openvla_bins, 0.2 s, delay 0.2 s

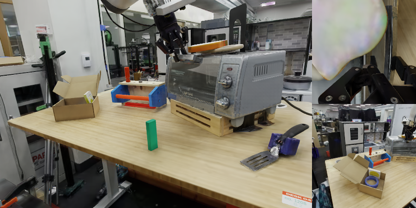R 91 -175 728, 43 86 27, -80 50 -32, 33. Camera 296, -7 -96 -29

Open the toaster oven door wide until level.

128 128 128 128 128 128 100
